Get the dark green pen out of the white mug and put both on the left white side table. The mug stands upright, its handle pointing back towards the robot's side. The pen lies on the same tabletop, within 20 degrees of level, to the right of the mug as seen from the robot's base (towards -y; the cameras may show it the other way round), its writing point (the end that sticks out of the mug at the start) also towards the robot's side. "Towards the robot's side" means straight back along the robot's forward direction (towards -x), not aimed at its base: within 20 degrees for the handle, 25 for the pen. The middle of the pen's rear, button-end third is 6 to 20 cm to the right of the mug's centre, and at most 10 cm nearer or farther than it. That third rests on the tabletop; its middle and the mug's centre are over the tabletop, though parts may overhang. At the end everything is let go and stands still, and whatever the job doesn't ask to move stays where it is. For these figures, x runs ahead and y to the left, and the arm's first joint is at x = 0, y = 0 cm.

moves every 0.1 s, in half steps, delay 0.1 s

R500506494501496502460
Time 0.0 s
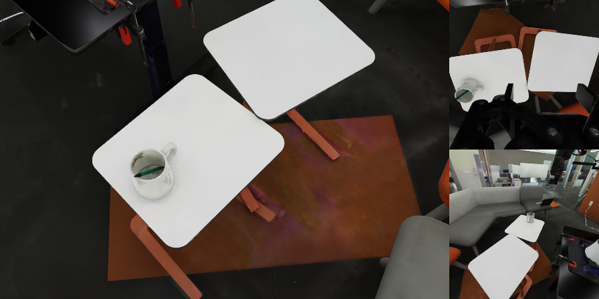C563 R473648452513599504578487561088e399568550

R497512486501492502460
R495528468503480503460
R493544449505470507460
R492556429505462509460
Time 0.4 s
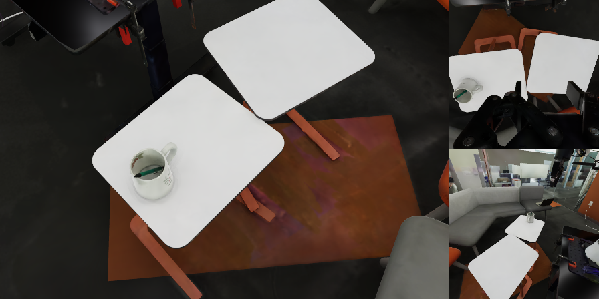C563 R472651451512599506574487566057e401567547

R493564413504456511466
R498552420503462509476
R497554418502460512485
R496554415502458512495
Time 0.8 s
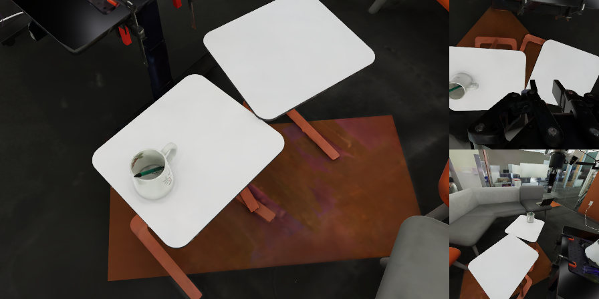C563 R470660443507599511561488578024e407564537

R497544425499464511500
R495548419499462511500
R494552415500458513500
R495544425499464511500
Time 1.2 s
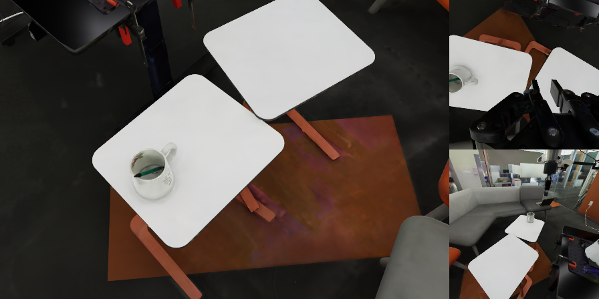C563 R469667434500599512546489588024e415563527

R495550419499462511500
R494556415498458511500
R495546424498462511500
R493552420498460511500
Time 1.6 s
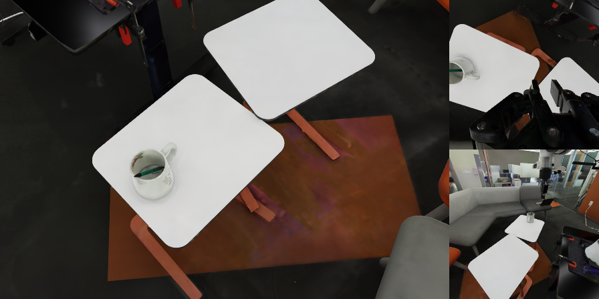C563 R468675426494599512530490595024e424563518

R494554415496458512500
R495546424495464510500
R493550418496462512500
R491554414496458512500
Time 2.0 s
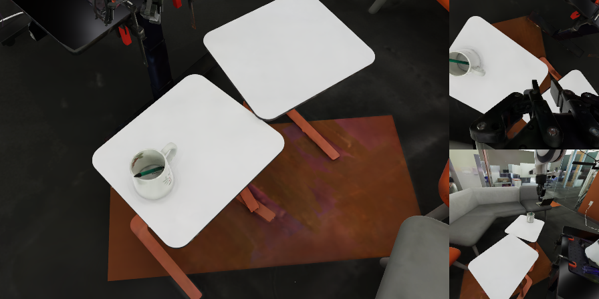C563 R467682418487599510514492599024e431565510

R492544422495462510500
R491550419496460512500
R490554415496458512500
R490546423495464510500
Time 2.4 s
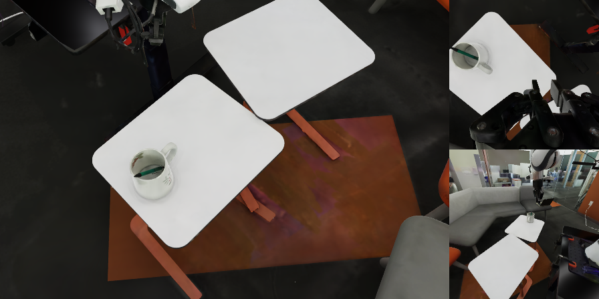C563 R466690409481598506495493600024e438569503

R488550417493462511500
R486554412493458511500
R490546421493464509500
R489550419493462509500
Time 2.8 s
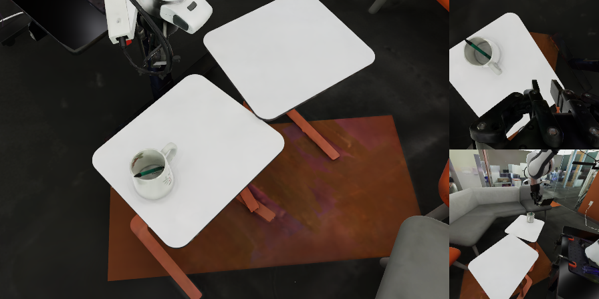C563 R464698400476597500477494597024e444573497

R490554415493458509500
R493546424494464508500
R493550420493462509500
R494556415492458507500
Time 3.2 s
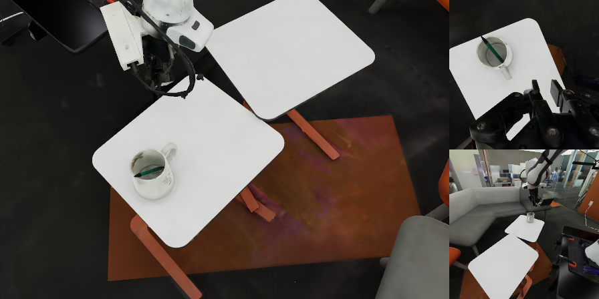C563 R463705391473596493461495592024e448578491

R497546425492462507500
R495554424492460507500
R494560422492458507500
R497550431491464505500
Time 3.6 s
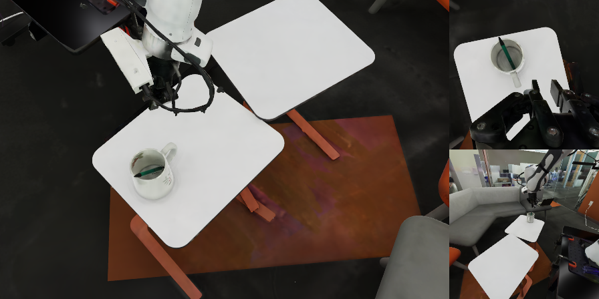C563 R461713383471595485444497583024e451583485

R494558432491464505500
R493556437491464503500
R494554441491464503500
R496540453494472502500
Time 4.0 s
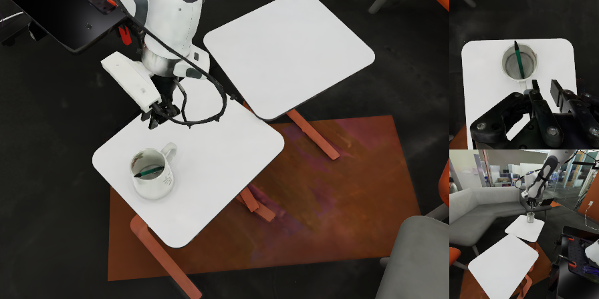C563 R460721376472593477431498573024e453588480

R498534458494476502500
R501528461494478500500
R502524463494480500500
R502524468494482500500
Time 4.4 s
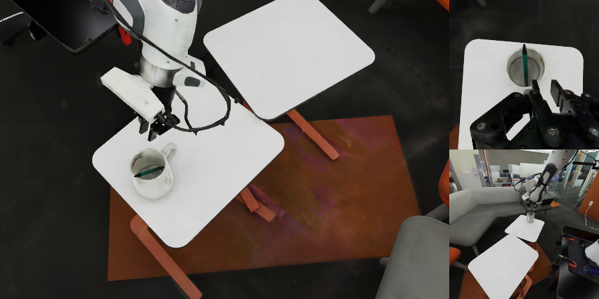C563 R459726372474592472425498566024e454592476

R502520470496484499500
R503516472496486499500
R503514472496486499500
R503514472496486499500
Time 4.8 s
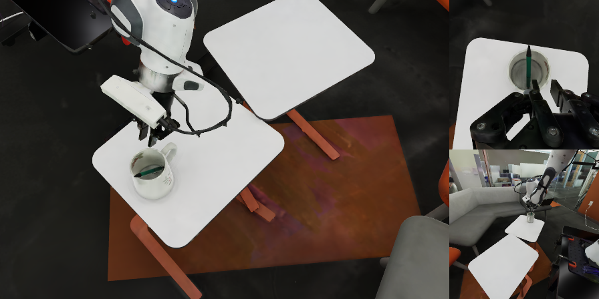C563 R458729371475592470421499562024e454594474

R502516474496486499500
R502512476496490499500
R504508480497492499500
R504504482497494499500
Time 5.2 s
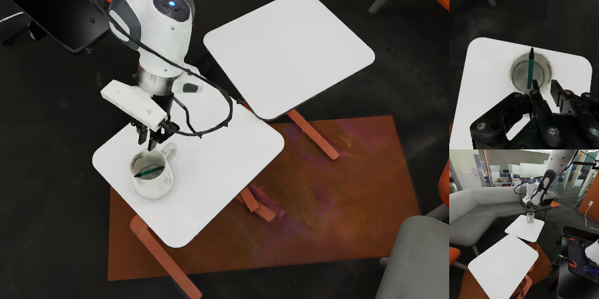C563 R458731369475592468419499559024e454595473

R506500481497494499500
R507498483
R505498483
R504500486
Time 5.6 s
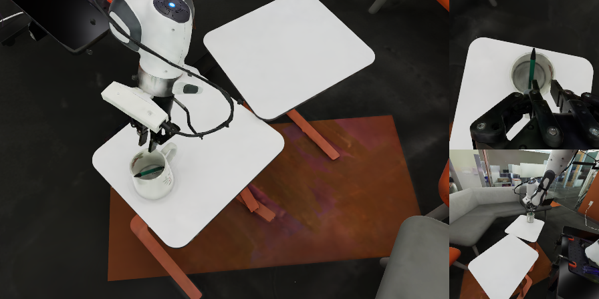C563 R458731368476591467418499557024e454596473

R501502491
R501502496
hold
hold
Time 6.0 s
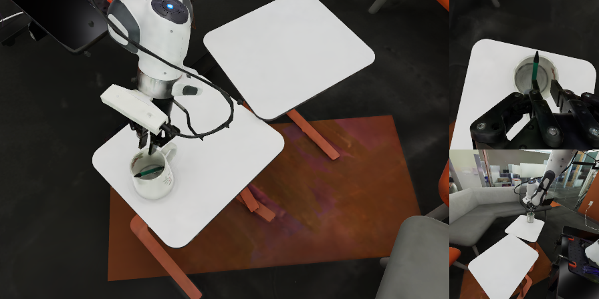C563 R458732367477591467417500556024e454597472

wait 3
R497514492
R492528484
R488550472
R484564467
R487562469
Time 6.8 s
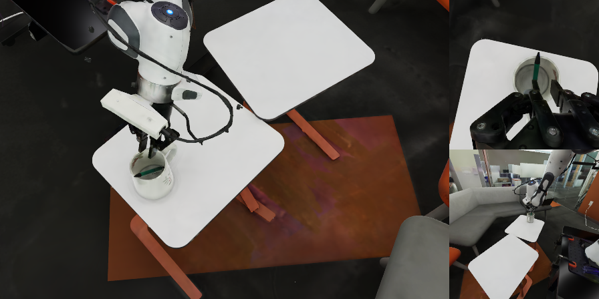C563 R457736365477591467417499556024e454600469

R490558472
R493548475
R497540478
R497532480
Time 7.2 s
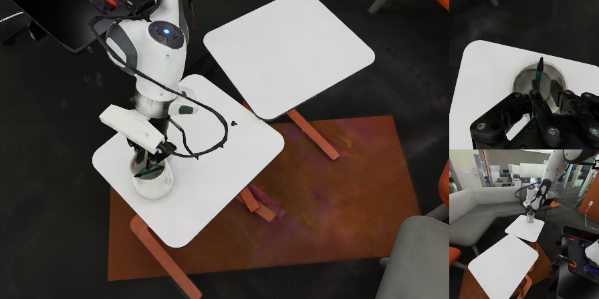C563 R455743362476591467417499556024e454606465

R499526484
R499522485
R500520487
R498520488
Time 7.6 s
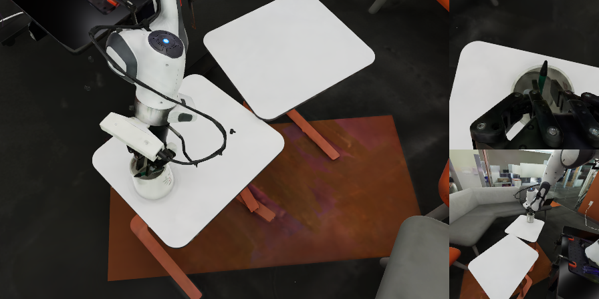C563 R454747360476591467417499556024e454610463

R498520488
R499516490
R500510494
R502506495
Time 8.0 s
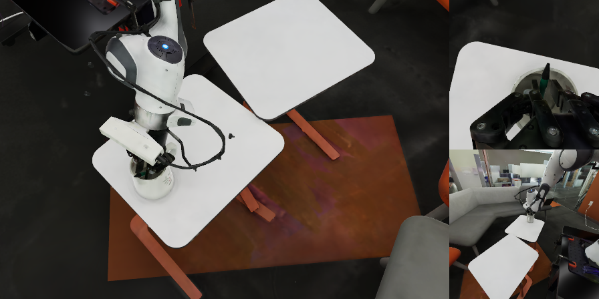C563 R454750359476591467417499556024e453612462

R503502497
R503500497
hold
hold
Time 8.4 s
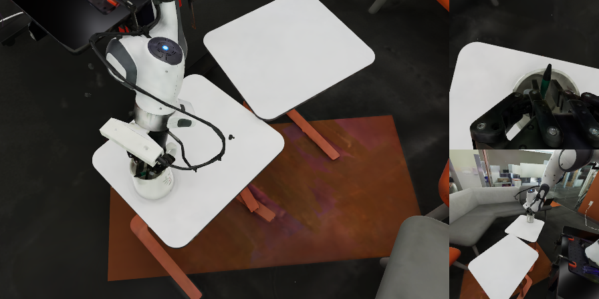C563 R454750359476591466417499556024e453613462

hold
hold
hold
hold
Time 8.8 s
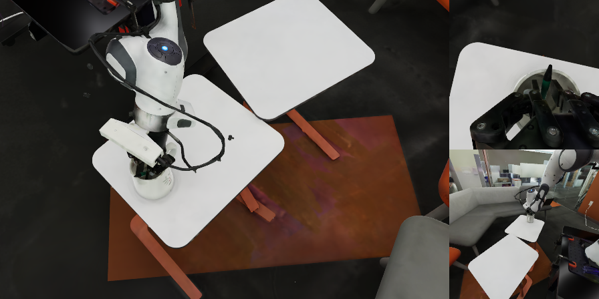C563 R454750359477591467417500556024e453613462

hold
hold
R500500500500498500477
R500500500500498500477
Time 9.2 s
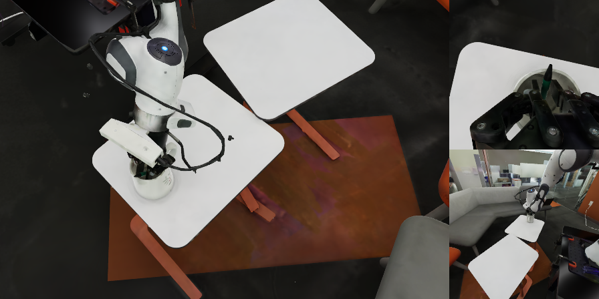C563 R454750359477591467417500556021e453613462

R500500500500498500480
R500500500500500500490
R500500500500500500490
R500500500500500500490
R499494503
R499488504
R498474507
R498460507
R498434505
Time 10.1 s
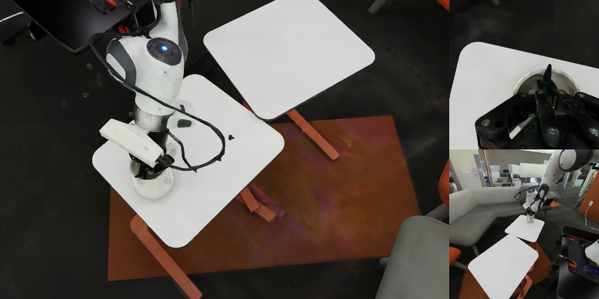C563 R454749358477591466417500556011e453612462

R495412504
R489380504
R483356506
R483360512
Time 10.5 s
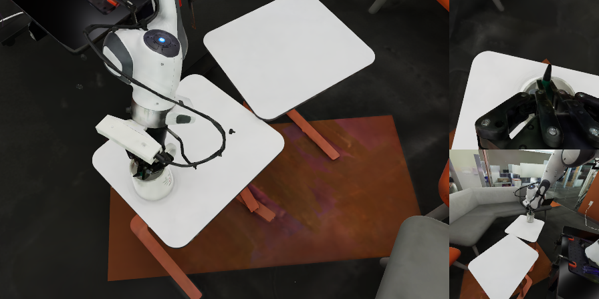C563 R454737354478591464417502555011e451606464

R483372519507502502490
R486416528507502502490
R490454533507502502490
R492484537507502502490
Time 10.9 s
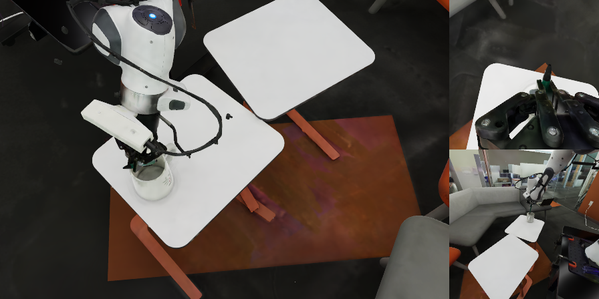C563 R453722352478591464417502555011e448598468

R493496534507502502490
R493496530507502502490
R494492525
R495488521
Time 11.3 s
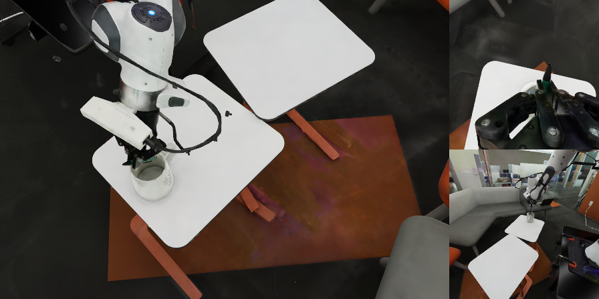C563 R453723354478591465417501556011e447596469

R495488517
R497490510
R498496505
hold
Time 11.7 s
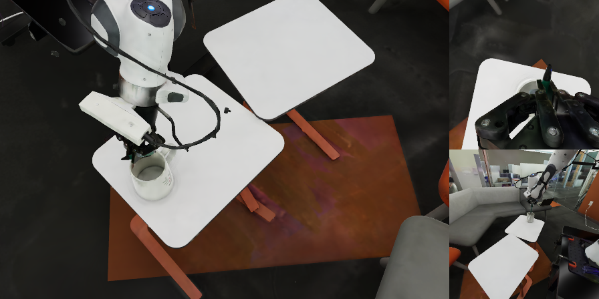C563 R452721356477592467417500556011e447595470

R499504498
R499504496
R501502496
R500502494
R501502496
R501502496
R501502496
R501502496
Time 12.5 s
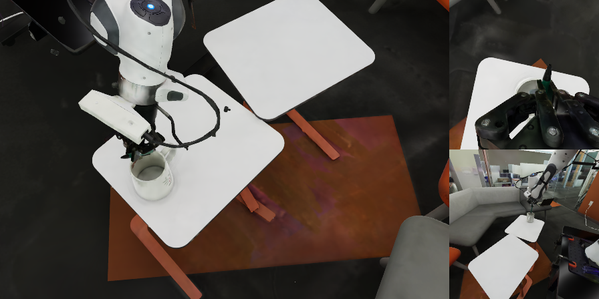C563 R452721357477592467417500556011e446594470

R507500502500504500490
R514498510501508497490
R532490531504518494490
R547484551510530492490
R560480568513540489490
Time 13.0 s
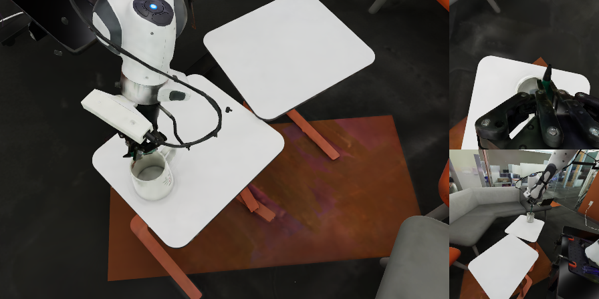C563 R455722359477592470420499560011e447594471

R570478580514544487490
R563480571510540486490
R560492575510540486490
R557504580512544485490
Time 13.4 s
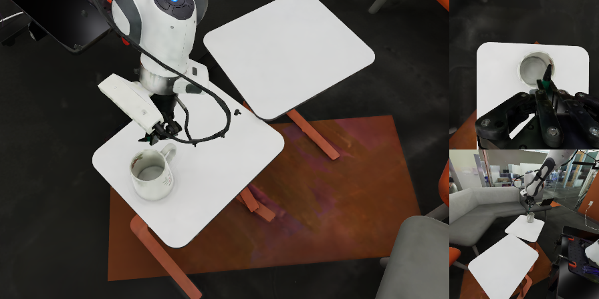C563 R464719368478595479431500573011e449591474

R549510574510540486490
R552516577509542484490
R555520580509542484490
R551520575509540484490
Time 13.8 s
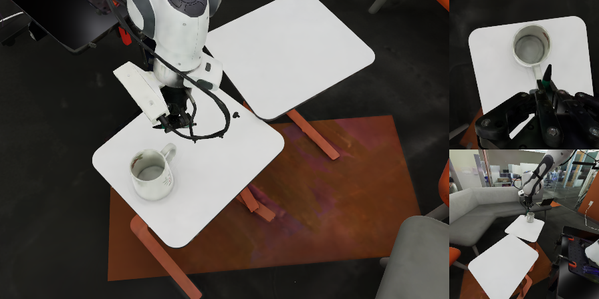C563 R472723377481597488446500584011e450590476

R555520578509540484490
R555520580509544484490
R551518575507540485490
R554518577505542483490
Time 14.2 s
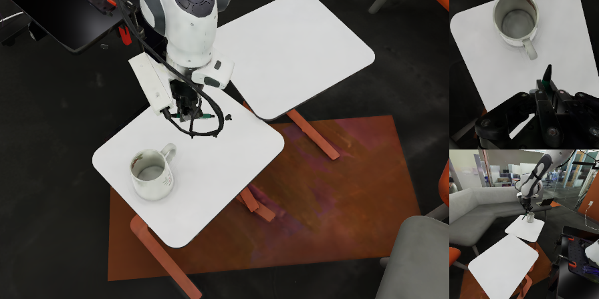C563 R480727387487599495461500592011e452590477

R557520578505542483490
R551518569502540482490
R554520570500542483490
R555520572500544481490
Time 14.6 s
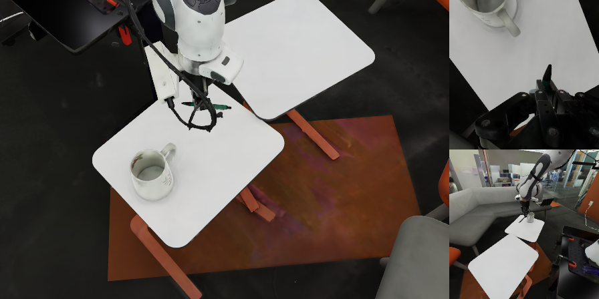C563 R487730396493600500475499597011e453590478

R551518567500540483490
R551520569498542482490
R554520570498544482490
R548518564497540484490
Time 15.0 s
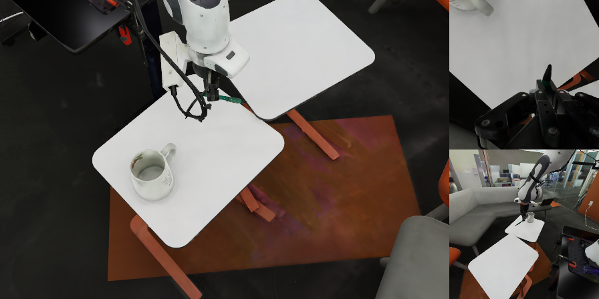C563 R497735406503600501495499600011e455589479

R549518568497542484490
R550520570496544482490
R545518563497542484490
R544520565495542485490
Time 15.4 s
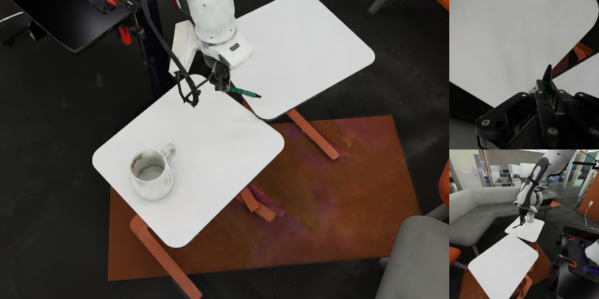C563 R506739416512599500513499599011e456589480

R546522565494544483490
R542522560493540486490
R541530562493542486490
R542540560493544486490
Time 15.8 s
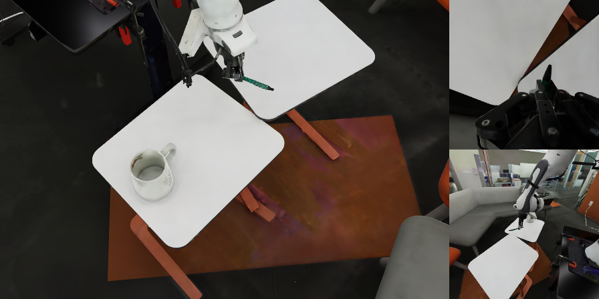C563 R514741425519598495530499595011e458590481

R535542551492542488490
R534554550492542488490
R533562546491544486490
R526560540492542488490
